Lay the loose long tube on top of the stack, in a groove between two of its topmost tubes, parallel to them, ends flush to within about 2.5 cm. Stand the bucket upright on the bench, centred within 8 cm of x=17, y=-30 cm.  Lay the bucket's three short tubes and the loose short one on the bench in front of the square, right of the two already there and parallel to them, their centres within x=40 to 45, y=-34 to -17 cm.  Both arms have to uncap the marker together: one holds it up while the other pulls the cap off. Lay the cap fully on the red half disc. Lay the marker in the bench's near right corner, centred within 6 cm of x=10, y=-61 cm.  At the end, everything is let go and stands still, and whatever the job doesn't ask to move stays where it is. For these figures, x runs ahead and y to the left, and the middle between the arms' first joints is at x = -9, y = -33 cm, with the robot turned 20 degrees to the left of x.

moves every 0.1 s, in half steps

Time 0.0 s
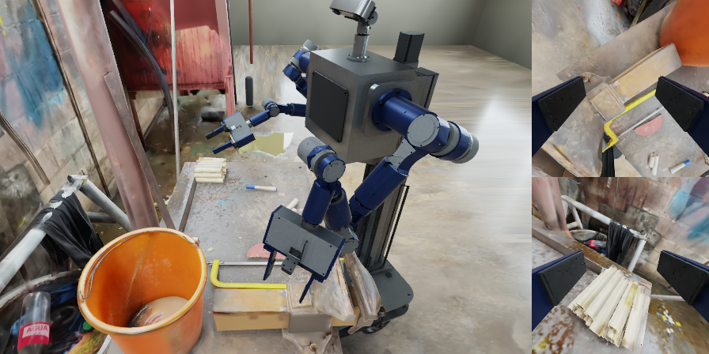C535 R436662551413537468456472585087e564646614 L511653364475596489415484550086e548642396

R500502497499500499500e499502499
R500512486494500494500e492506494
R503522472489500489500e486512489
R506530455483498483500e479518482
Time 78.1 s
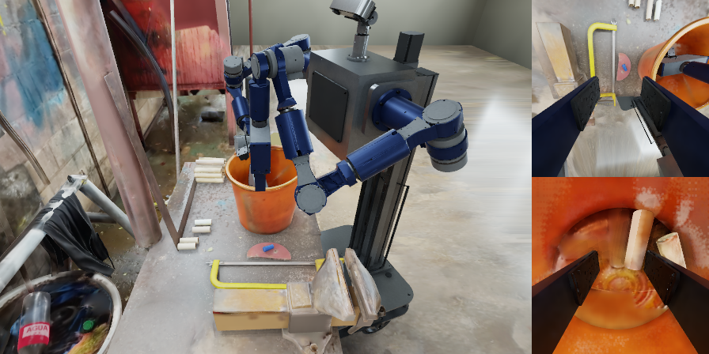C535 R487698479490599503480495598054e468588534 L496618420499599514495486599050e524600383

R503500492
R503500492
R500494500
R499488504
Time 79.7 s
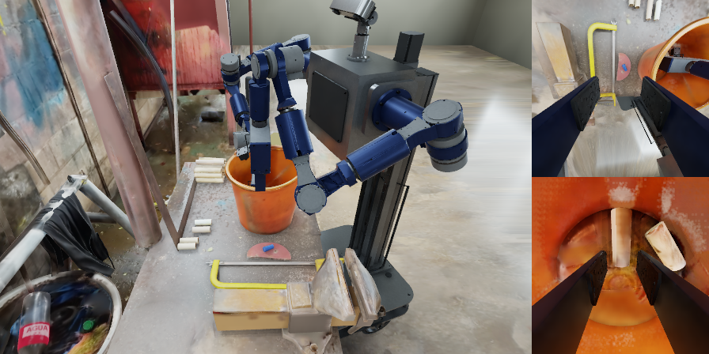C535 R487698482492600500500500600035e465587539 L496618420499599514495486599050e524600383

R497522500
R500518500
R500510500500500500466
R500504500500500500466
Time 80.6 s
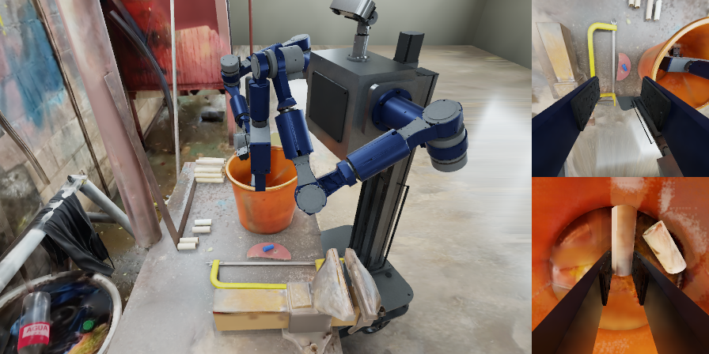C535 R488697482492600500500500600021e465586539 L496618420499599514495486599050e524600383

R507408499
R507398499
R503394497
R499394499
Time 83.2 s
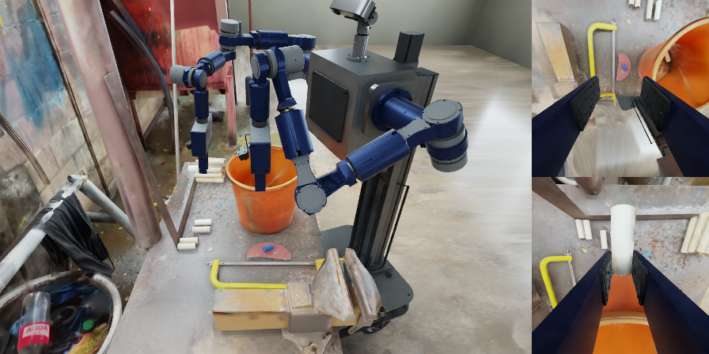C535 R444653476492600498497501600021e463564547 L496618420499599514495486599050e524600383

R490730504e493622479
R506708514503496500490e501612482
R514666517503494500490e507592487
R516600513e506556494
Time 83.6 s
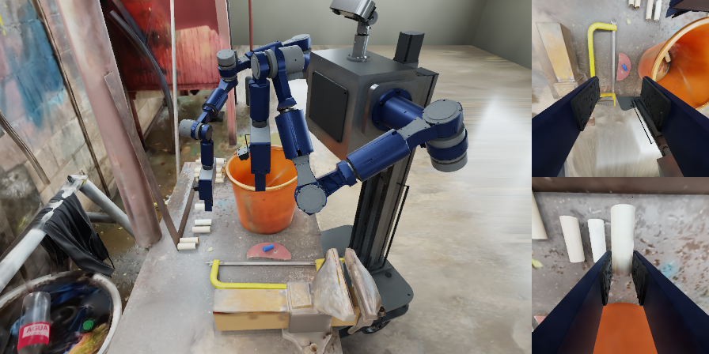C535 R445692479492600500495500600021e463585543 L496618420499599514495486599050e524600383

R507538504e503520500
R501506501
hold
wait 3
R499510499
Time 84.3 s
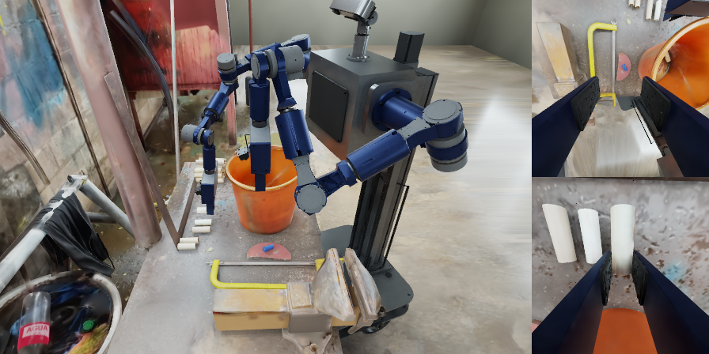C535 R445695479492600499494500600021e463588543 L496618420499599514495486599050e524600383

R500522500
R501526501
R500524500
R500520500
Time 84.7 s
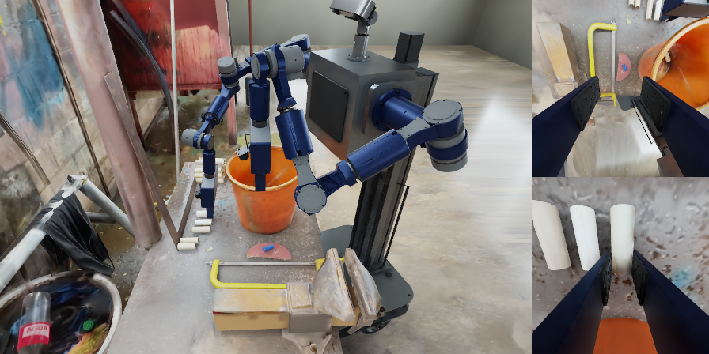C535 R445700479492600499495500600021e464591542 L496618420499599514495486599050e524600383

R501518501
R500510500500498500514
R500502500500498500511
hold
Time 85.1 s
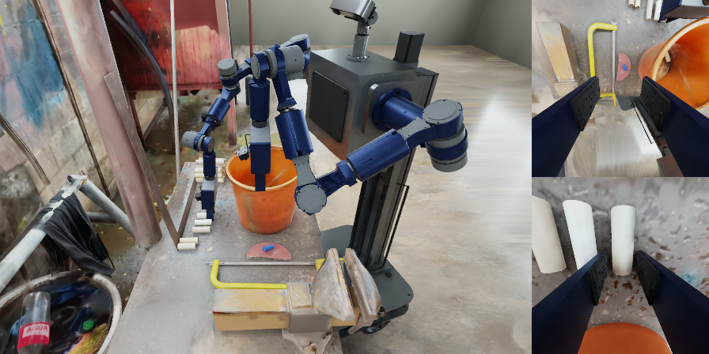C535 R445702479492600499494500600033e464592542 L496618420499599514495486599050e524600383

hold
hold
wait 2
R500456500500506503500
R500412500501510504500
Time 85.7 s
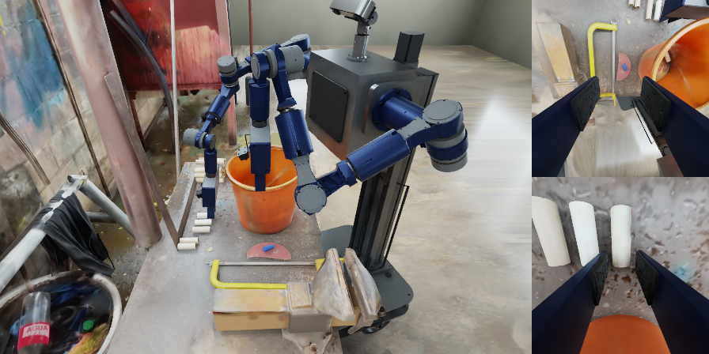C535 R446696479491600500496500600032e464588542 L496618420499599514495486599050e524600383

R496398499503516508500
R497398500504522510500
R497398500504522510505
R500398500503524511505
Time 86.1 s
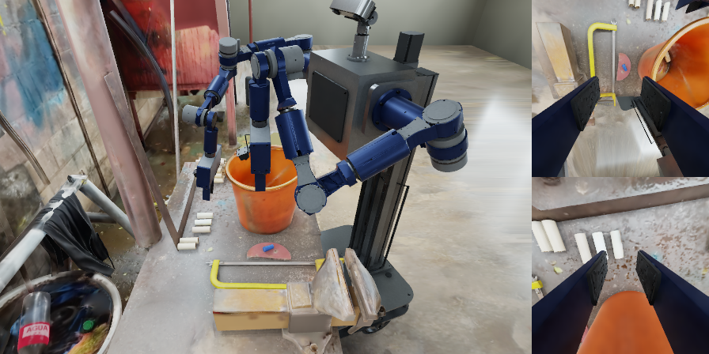C535 R444674480484599505514497599035e463573542 L496618420499599514495486599050e524600383

R503398500501524510500
R501398501504524510500
R516402504504524510507
R530404507503524511507
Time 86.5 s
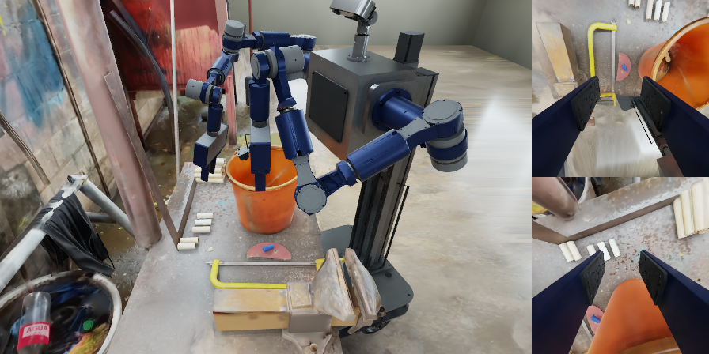C535 R447653481478597511533496594042e467560540 L496618420499599514495486599050e524600383

R547414513503522511508
R561420516503520508506
R568430517504518507508
R571434520503518508507
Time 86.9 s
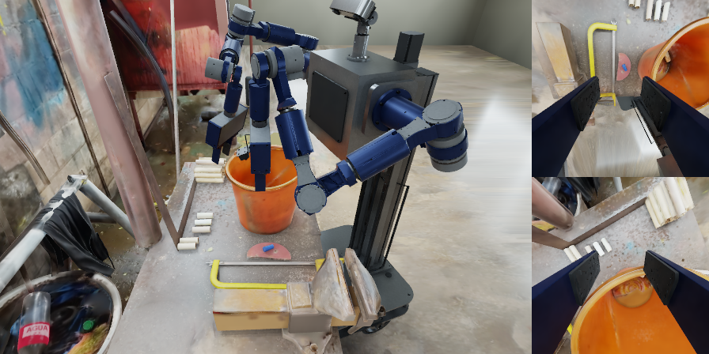C535 R460636484474595518548497588054e472548539 L496618420499599514495486599050e524600383

R574436520503518508509
R574434520503518508507
R575436518503518508508
R574434520503518508506
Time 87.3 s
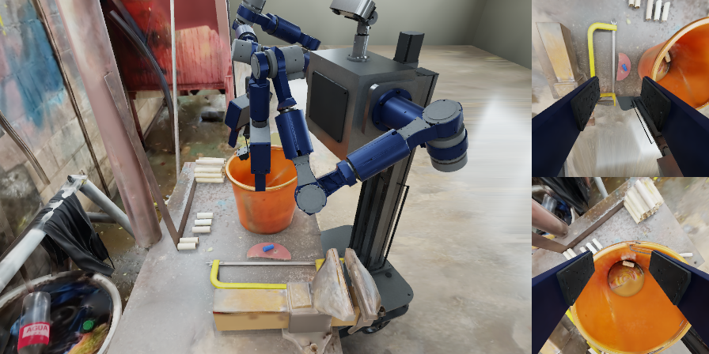C535 R477622489471593523560499580067e480538537 L496618420499599514495486599050e524600383

R576436520503518506508
R576436520503518506507
R540464511503510506500
R507492501
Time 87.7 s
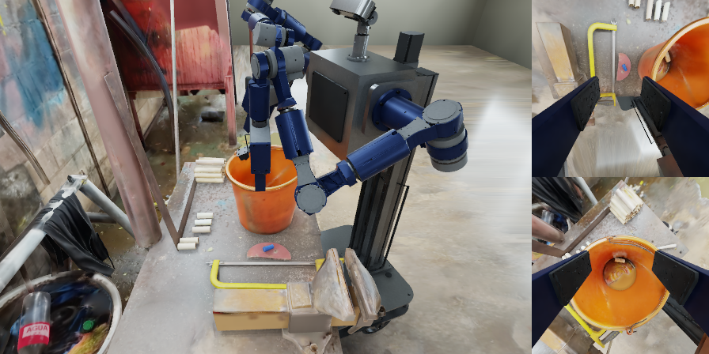C535 R489612492470591528568500573074e487532535 L496618420499599514495486599050e524600383

hold
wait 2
R500512500e499504499
R496548496501502499500e494518489
R494592492504504496500e493534473
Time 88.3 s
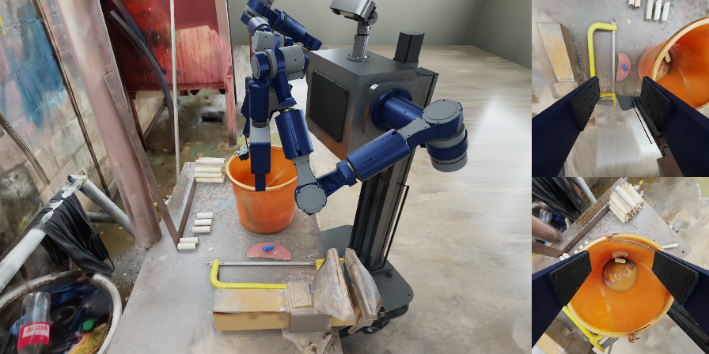C535 R488619491471591529569499573074e487535533 L496618420499599514495486599050e524600383

R496628493504506496500e494550460
R497654497506506497500e496562453
R497670503504504499500e501570448
R497672508e509570449
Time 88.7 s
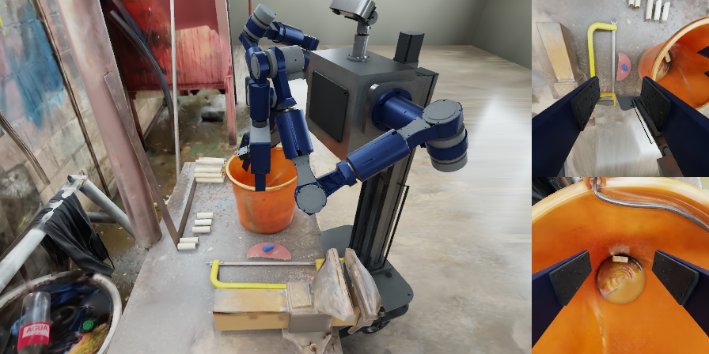C535 R486653491473591533572496570074e486548523 L496618420499599514495486599050e524600383

R503666511501498501500e514572449
R504650510500496503500e520570452
R506628506497494503500e523560460
R508602503496492501500e521548470
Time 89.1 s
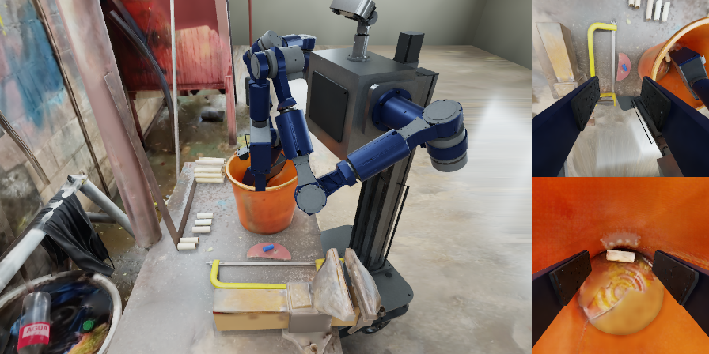C535 R487683492471591531570498572074e490561514 L496618420499599514495486599050e524600383

R508572500494494500500e518534479
R506542500e511518489
R503516500e504508496
hold
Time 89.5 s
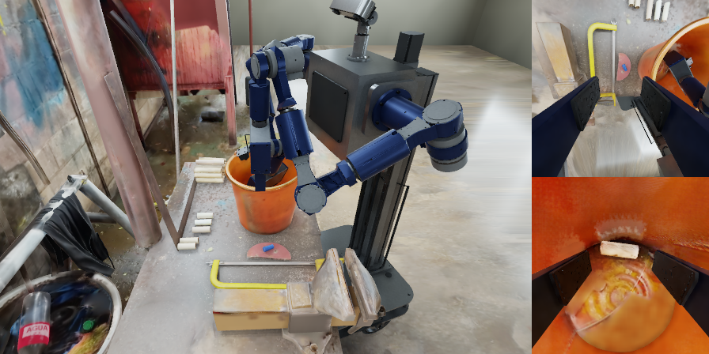C535 R488691492470591528568500573074e492566512 L496618420499599514495486599050e524600383

hold
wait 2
R496510504
R493520507
R493524507
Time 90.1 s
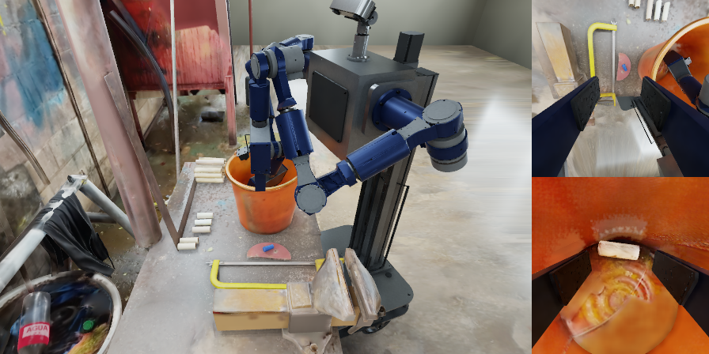C535 R487694493470591528568500573074e492567512 L496618420499599514495486599050e524600383

R493524507
R493524507
R493524507e506508494
R493520507e510506493
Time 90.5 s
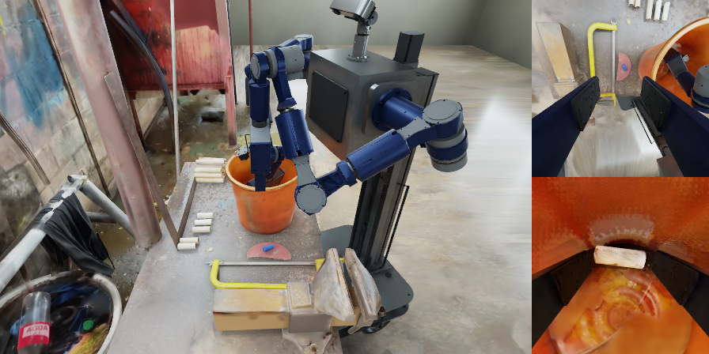C535 R485699495470591528569500573074e491570511 L496618420499599514495486599050e524600383

R492516506
R497510503500498500460
R500502500500498500460
R500500500500500500460
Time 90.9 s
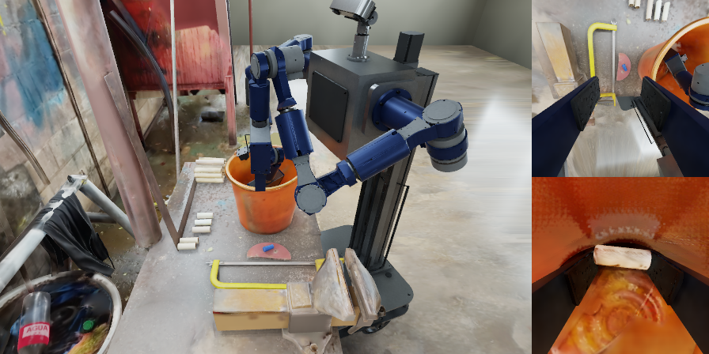C535 R485700495470591528568500573058e492571511 L496618420499599514495486599050e524600383

R500500500500500500460
R500500500500500500460
R501466499
R504432496
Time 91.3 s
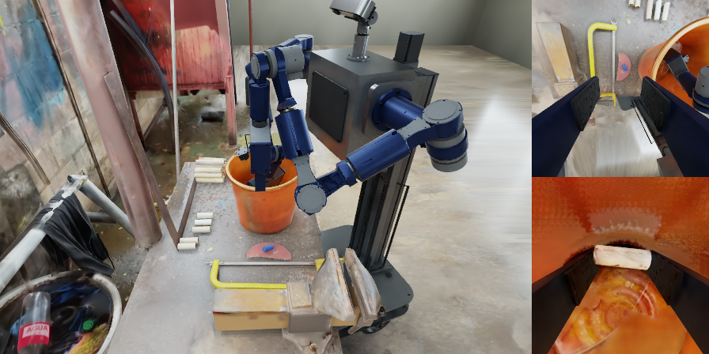C535 R486696495470591528568500573058e492567511 L496618420499599514495486599050e524600383

R503410497
R501400496
R499396493496506499490e523406523
R499396490493512499490e523408531
